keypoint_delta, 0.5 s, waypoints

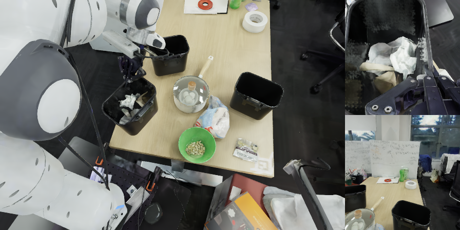R -177 627 436, -36 81 -47, -74 6 67, 4. Camera 885, -1 90 44, 100 1 0

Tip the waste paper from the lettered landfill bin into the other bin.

R552380548538540569550538567
